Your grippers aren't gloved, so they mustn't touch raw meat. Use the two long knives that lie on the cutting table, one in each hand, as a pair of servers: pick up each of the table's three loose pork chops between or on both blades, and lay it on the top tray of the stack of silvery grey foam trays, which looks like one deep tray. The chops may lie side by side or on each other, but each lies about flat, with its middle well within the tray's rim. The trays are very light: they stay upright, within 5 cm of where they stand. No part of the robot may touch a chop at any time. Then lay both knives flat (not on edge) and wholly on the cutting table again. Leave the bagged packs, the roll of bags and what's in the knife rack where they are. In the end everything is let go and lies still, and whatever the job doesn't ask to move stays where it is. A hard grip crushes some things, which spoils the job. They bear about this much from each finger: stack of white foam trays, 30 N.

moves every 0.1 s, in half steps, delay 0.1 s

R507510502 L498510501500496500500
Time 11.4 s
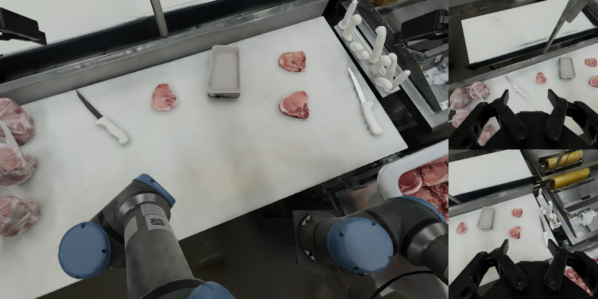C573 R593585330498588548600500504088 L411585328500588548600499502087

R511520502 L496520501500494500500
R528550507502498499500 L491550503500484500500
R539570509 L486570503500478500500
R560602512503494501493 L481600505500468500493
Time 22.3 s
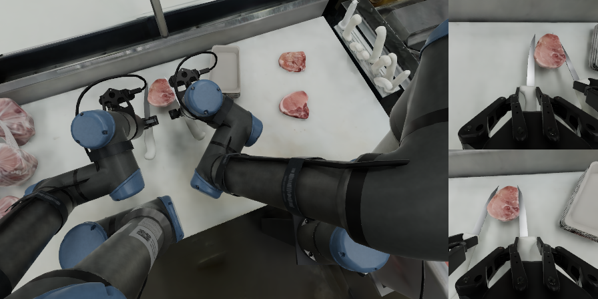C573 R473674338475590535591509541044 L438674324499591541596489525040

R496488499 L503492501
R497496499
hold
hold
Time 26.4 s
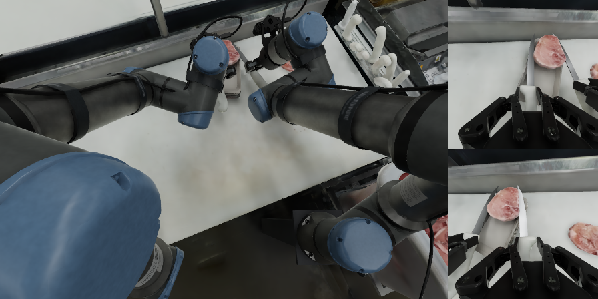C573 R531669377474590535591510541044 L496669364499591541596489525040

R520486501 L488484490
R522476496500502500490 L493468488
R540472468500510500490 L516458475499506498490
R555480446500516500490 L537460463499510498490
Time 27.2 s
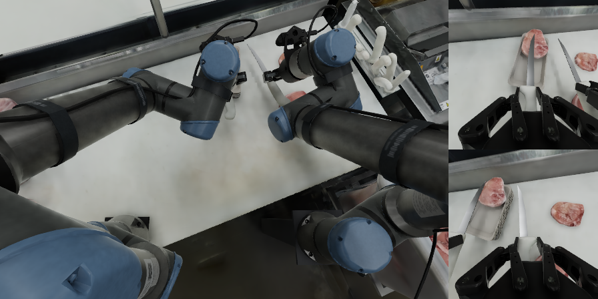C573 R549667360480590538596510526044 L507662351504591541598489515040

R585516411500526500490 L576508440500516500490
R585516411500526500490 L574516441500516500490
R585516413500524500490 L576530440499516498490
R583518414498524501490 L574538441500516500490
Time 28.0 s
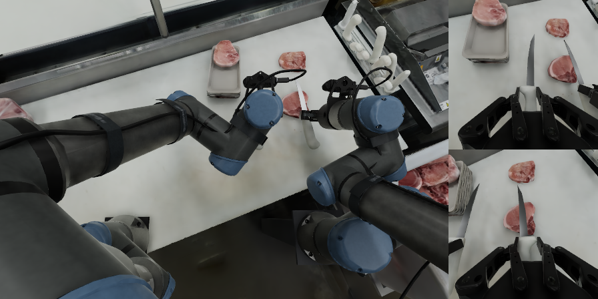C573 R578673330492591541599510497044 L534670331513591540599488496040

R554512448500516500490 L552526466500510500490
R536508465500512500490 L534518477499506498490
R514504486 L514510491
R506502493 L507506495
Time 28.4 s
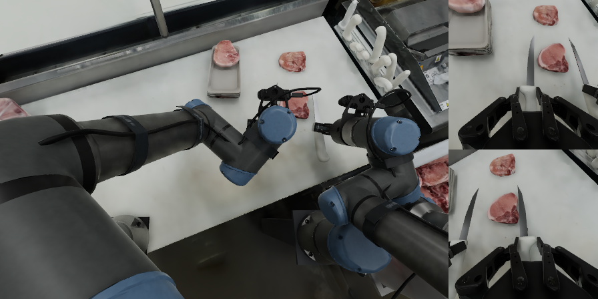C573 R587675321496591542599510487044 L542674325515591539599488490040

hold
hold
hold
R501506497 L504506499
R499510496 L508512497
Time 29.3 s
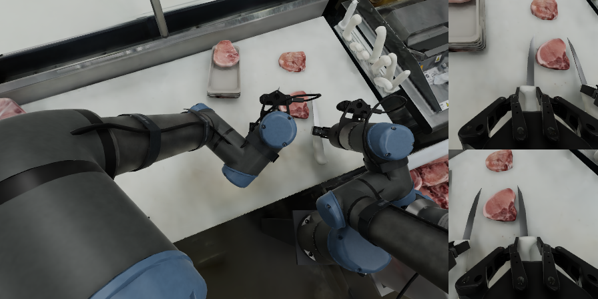C573 R587681320496591542599510486044 L545681324516591539599487489040

R492518501 L506520498
R489510500 L509512497
R485502501 L514502497
R485502501 L516502496
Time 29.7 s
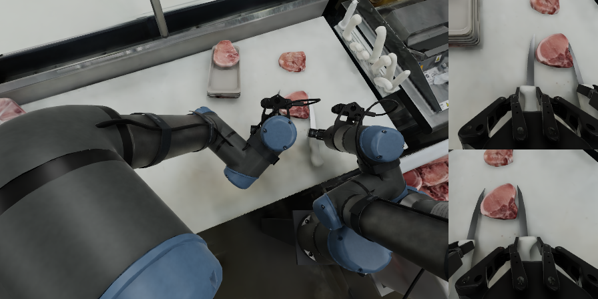C573 R585684320497591542599510486044 L546683324516591539599487489040

R487500500 L512500498
R491500499 L508500499
R494498500 L504500499
R496500499 L504500499
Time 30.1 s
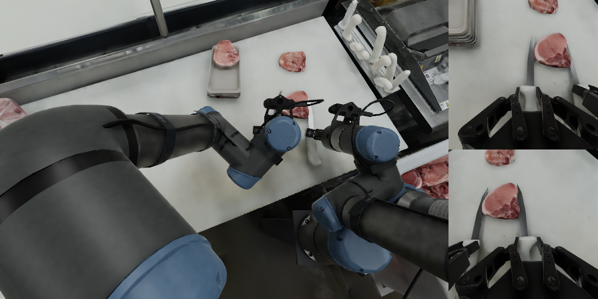C573 R584684320497591542599510486044 L548684324516591539599488489040

R496498499 L504500499
R496498501
R496498501
hold
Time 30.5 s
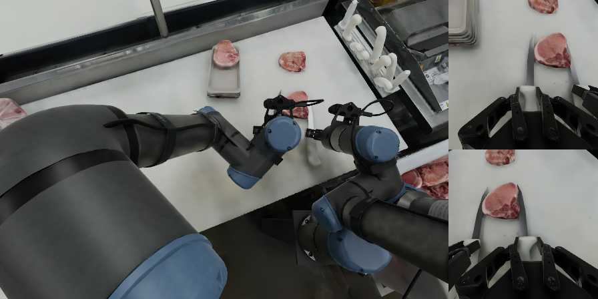C573 R584684320497591542599510486044 L548684324516591539599488489040

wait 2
R496496501 L504496499
R496492501 L504492499
R496476501 L504476499
R497462503 L504460499
R497450503 L504448499
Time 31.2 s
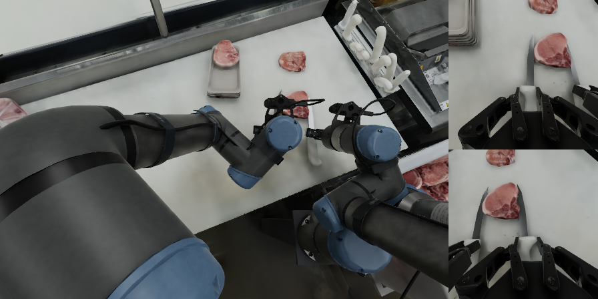C573 R584680320497591541599510486044 L548681324515591538599488489040

R497448503 L502446499
R496458501 L503456501
R496470501 L503468501
R496488501 L504484501
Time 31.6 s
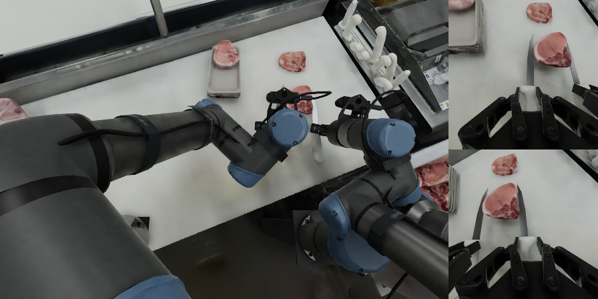C573 R584673320497591541599510486044 L548674323515591538599488489040

R496494501 L502490499
L502496499
L502496499
L502496499
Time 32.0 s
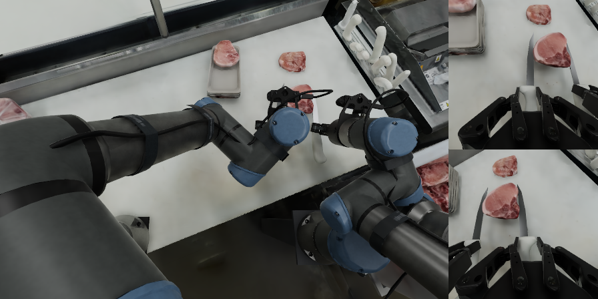C573 R584673320497591542599510486044 L548673324515591539599488489040

L502496499
L502496499
L502496499
R489496504 L494494502
R481494505 L484492504
R454488513 L459488511
R435486520 L440484516
R415482525 L421480523
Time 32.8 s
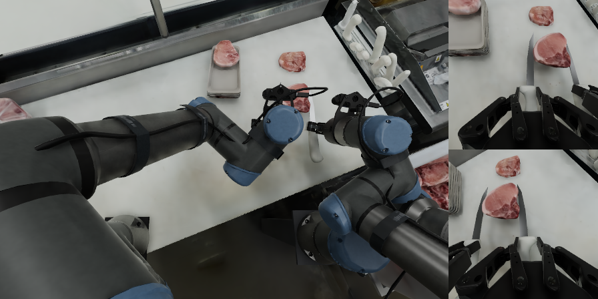C573 R577671322497591542599510486044 L541672325515591539599488489040

R413482525 L417478524
R409478525 L413478525
R409480525 L413478525
R407480526 L413478523
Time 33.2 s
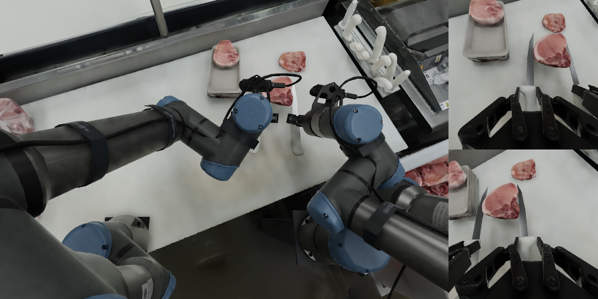C573 R561668326497591542599510486044 L525668330516591538599488489040

R407480526 L411478524
R403480527 L408480523
R401478528 L407480526
R398482529 L401480526
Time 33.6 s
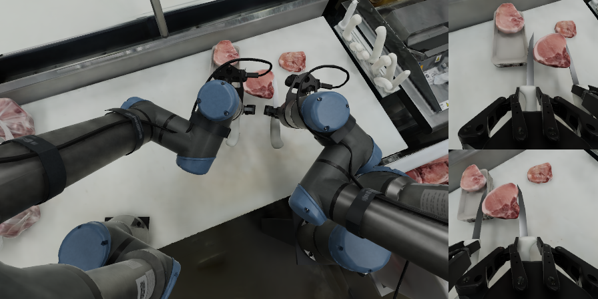C573 R546665331497591542599510486044 L510665334516591539599488489040

R395482528 L399482526
R393490528 L397488527
R393494528 L400494528
R417508522 L420510521
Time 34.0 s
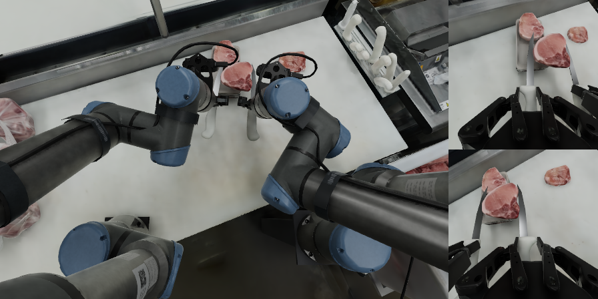C573 R525662337497591542599510486044 L489662340516591539599487489040

R440518516 L443520514
R471528508 L476530505
R484532504 L490534502
R496526501 L501528497
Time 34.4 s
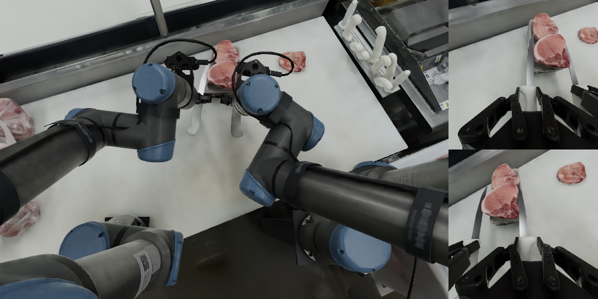C573 R517666339497591542599510486044 L482666342516591539599487489040

R497518499 L501520497
R498506501 L502508499
L501504497
hold
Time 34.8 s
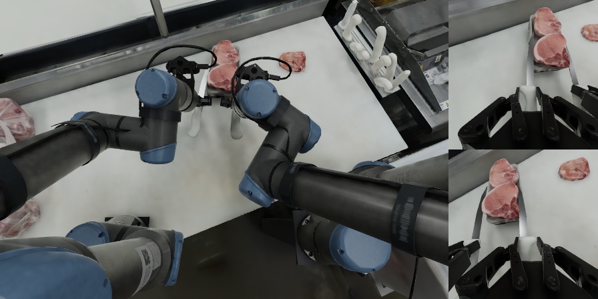C573 R517669339497591542599510486044 L482669342516591539599487489040

hold
R500498500 L499500498
R502498499 L497500499
R510498498 L489500500
R516498498 L484498502
R524480502 L489476504
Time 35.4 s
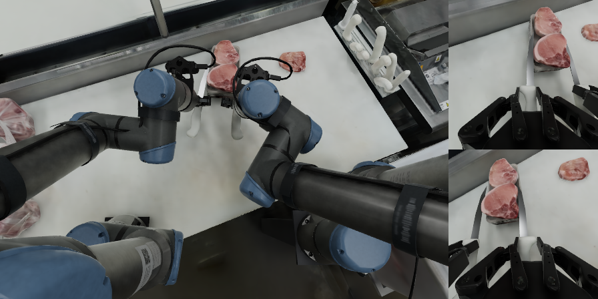C573 R518669338497591542599510486044 L481669342516591539599487489040

R525464506 L498456507
R554462521 L539446524501502502490
R578474533 L572454540
R612498549500502500490 L610472556498504501490
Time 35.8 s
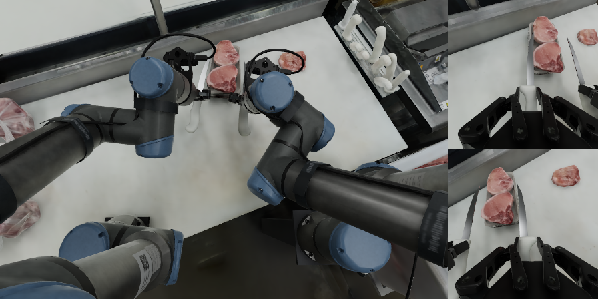C573 R526664340497591542599510486044 L484662345516591539599488488040

R624514553498504501490 L618490561497504499490
R631524556 L625502563498506501490
R628524553498504501490 L623504562500506500490
R627524556 L623506563
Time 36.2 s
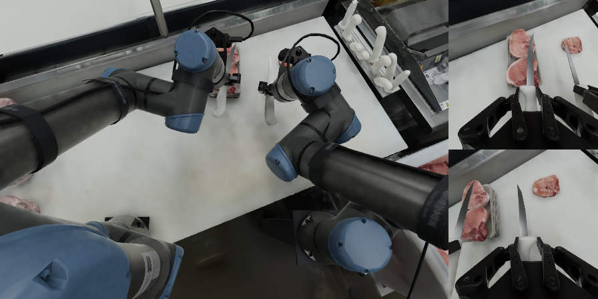C573 R551666351497591541598510484044 L508660358517591537598488485040

R630524557498504501490 L624508565500504500490
R625522556 L621528562498504501490
R621522551498504501490 L618544559498506501490
R606524546 L604566551
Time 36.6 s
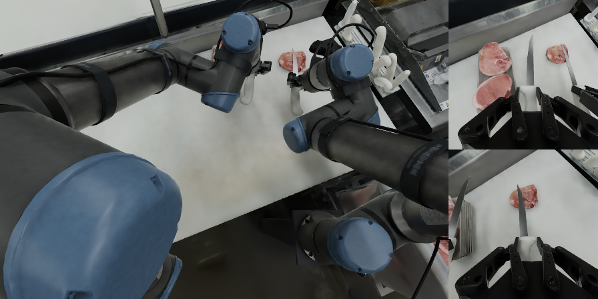C573 R571670360498592540598510482044 L528663368518591537598488483040

R596524541498504501490 L594572547500504500490
R562522529 L560558531
R538518518 L535538519
R511510507 L511516507
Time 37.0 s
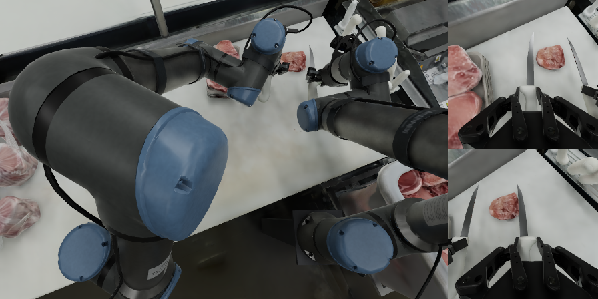C573 R587674367498592539597510480044 L543674376519591536597487481040

R506504504 L506508504
L501500502
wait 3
R499504503 L502504499498504501490
R497508503 L504510499498506501490
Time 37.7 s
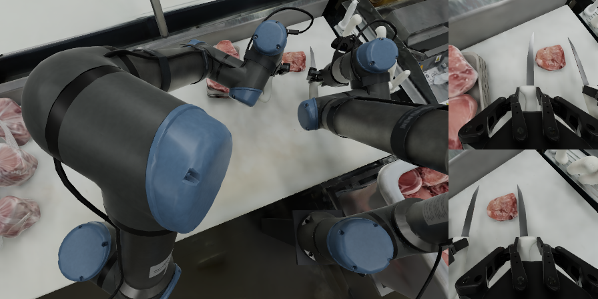C573 R588675368498592539597510480044 L544675376519591536597488480040

R497526503 L506528498496506501490
R495540504500502500490 L506542498498504501490
R496544501 L506542498
R494534500 L508534497
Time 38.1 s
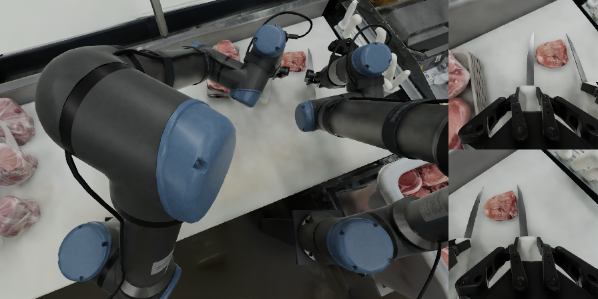C573 R587681369498592540597511479044 L546681376520592534597488477040

R489518500 L511520494
R485508501 L514510493
R487502500 L513500495
R489502500 L509500497
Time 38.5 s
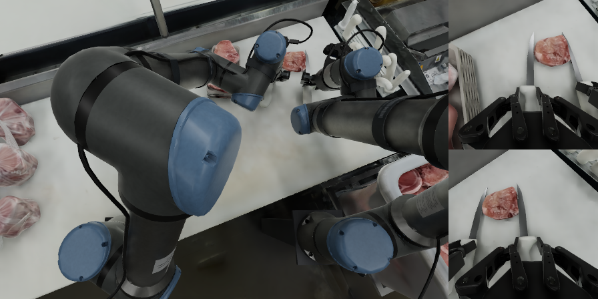C573 R585683369499592540597511479044 L547684375520592534597488477040

R494502500 L506502498
R496502499 L504502499
hold
hold
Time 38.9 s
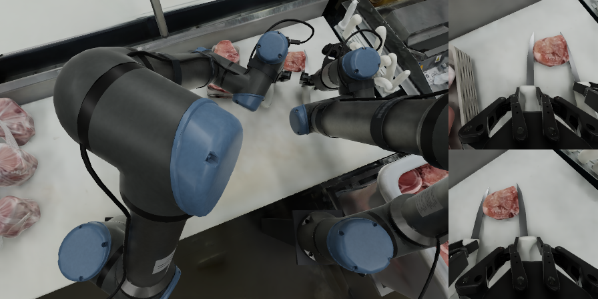C573 R585684369499592540597510479044 L548684375520592534597488477040

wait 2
L501500497
R496490499 L503490497
R496480499 L503480497
R496456499 L504454499
R496438501 L504434501
R496442501 L503438501
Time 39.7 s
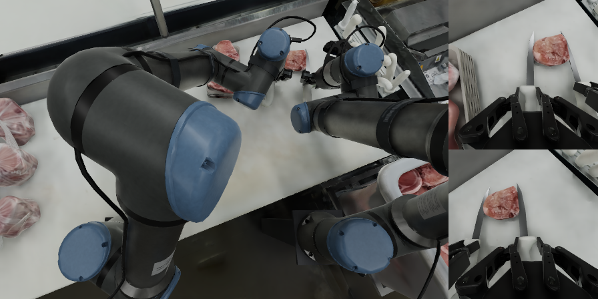C573 R584679368499592539597510479044 L548680375519592533597488477040

R496460501 L503456501
R496482501 L503476501
R496490501 L503486501
R496498501 L502492499
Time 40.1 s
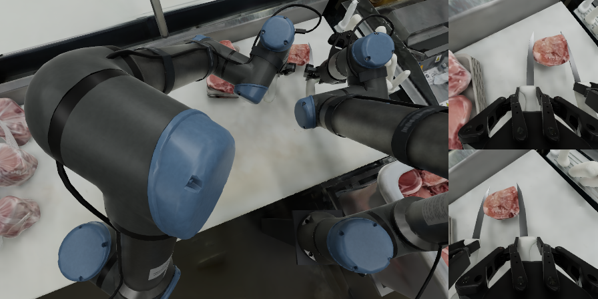C573 R584673368499592539597510479044 L548673375519592533597488477040

R496498501 L502494499
R496498501 L502494499
R496498501 L502494499
R496498501 L502494499
R496498501 L502494499
R487492500500496500490 L492488495500498500490
R478486499500494500490 L483484489
R453472494500486500490 L458470477500488500490
R435460490501482502490 L439460467502484499490
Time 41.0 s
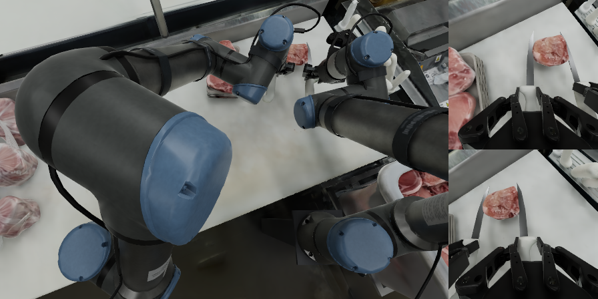C573 R582672368498592539598510481044 L546672374518592534597488479040

R412452487501476502490 L417448458502476499490
R406450488501474502490 L409446455501476497490
R398458488500472500490 L404456452499472498490
R398466488500472500490 L404466454500474500490
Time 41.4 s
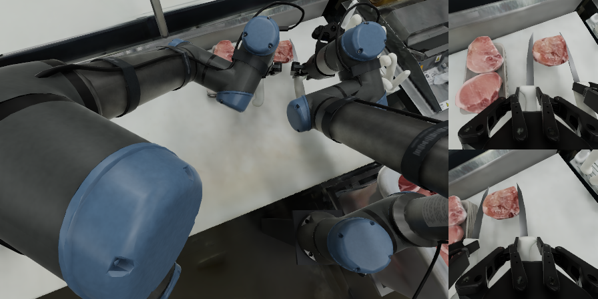C573 R568664366492592538599510496044 L531664366514592536599488493040

R395482487500472500490 L402480455500472500490
R393488486501470502490 L400486454502472499490
R391494489501470502490 L401492455502472499490
R392496491501472502490 L403492457502472499490
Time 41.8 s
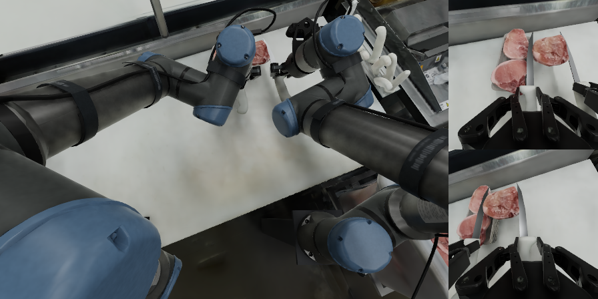C573 R549660364486592536599510514044 L513661357507592538599488511040

R402504493500476500490 L414500463502476499490
R412508494500478500490 L424506468502478499490
R443518495500484500490 L451514482500486500490
R465522498501490502490 L471518489500492500490
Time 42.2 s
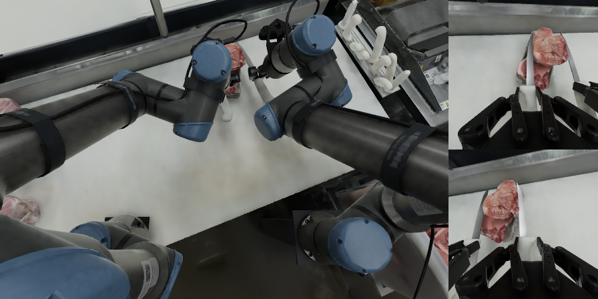C573 R532661362480592534595510528044 L498662351501592539596488526040

R487520498 L490516497
R493516498 L497516499
R497506497 L500506500
R497504497
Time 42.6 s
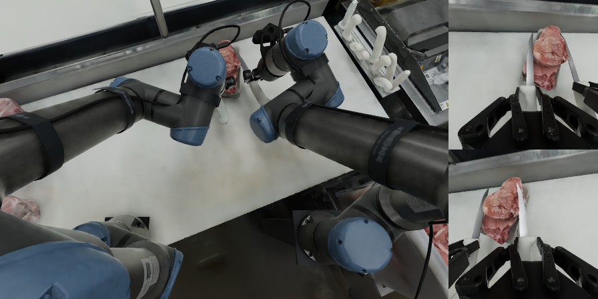C573 R529665362479592533595510531044 L495665350500592539595488528040

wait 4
R500498500 L498498501
R502498499 L497498499
R507498502 L490498497
R512498504 L485498495
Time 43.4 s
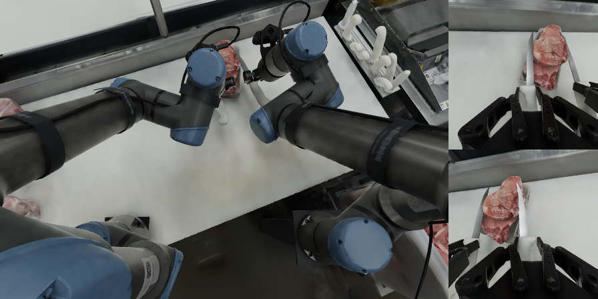C573 R529665362479592533595511531044 L495665350500592539595488528040

R520490501502502499490 L478490493
R521482499504506499490 L477482489501500502490
R531498485509516495490 L461494476501500508490
R535522472512524491490 L448512464502500512490
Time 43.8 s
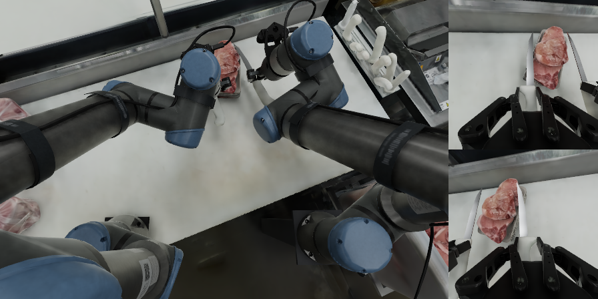C573 R533663362481591536596509527044 L491663347499592539596489528040

R538560465516530490490 L439552454502500516490
R537584467516532490490 L439578454502500516490
R529592474512524491490 L453594464500500513490
R520580484507516495490 L468588478501498508490
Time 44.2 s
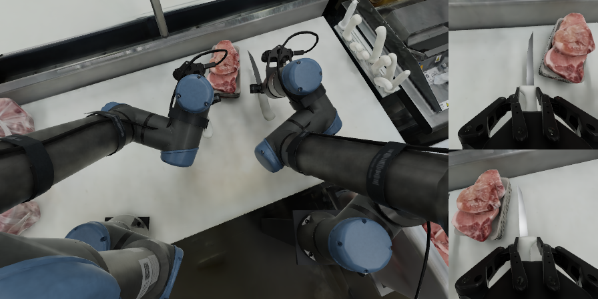C573 R540676356495588547600501509044 L480675339490591540596498527040

R508554493504506499490 L486562490
R505536496 L492540495
R501514497 L497514499
R502506499 L497508499
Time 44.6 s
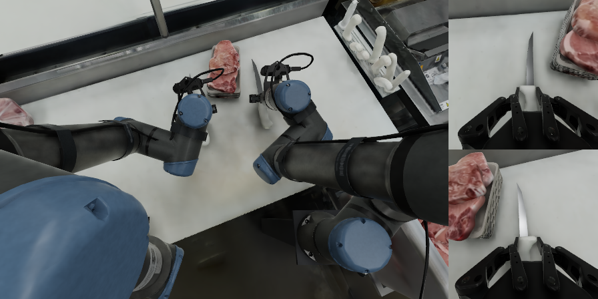C573 R541684355497587549600500506044 L479684338489591540596500528040

hold
hold
R500500500499500498522 L497500499500500500525
R500500500499500498522 L497500499500500500525
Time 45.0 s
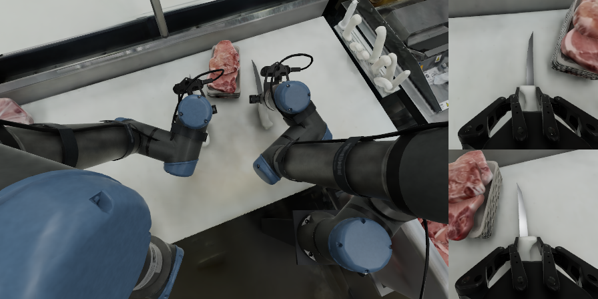C573 R541684355497587548600500506044 L479684338489591540596500528040

R500500500500500500522 L498500501500500500525
R500500500500500500516 L498500501500500500520
L500500500500500500508
hold
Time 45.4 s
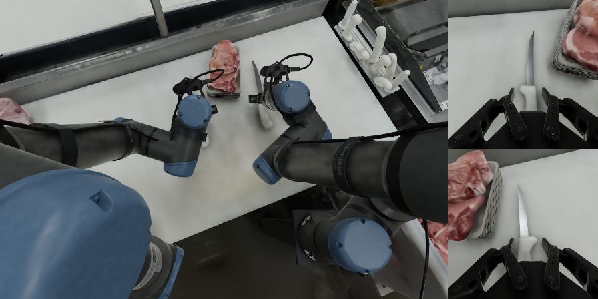C573 R541684355497588548600500506066 L478684338489591540596500528065

hold
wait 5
R500480500 L500480500
R500460500 L500460500
R500412500 L501412502
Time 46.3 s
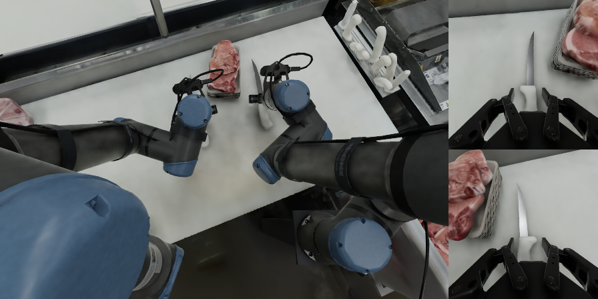C573 R541681355497588548600499507066 L478681338489591540596500528065

R500380500 L501380502
R500390500 L501388502
R500428500 L499424503
R500472500 L499470503
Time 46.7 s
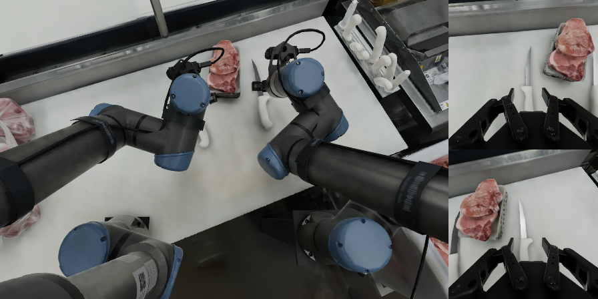C573 R541663355497588548600499507066 L478663338489591540596500528065

R500488500 L501486502
hold
hold
hold
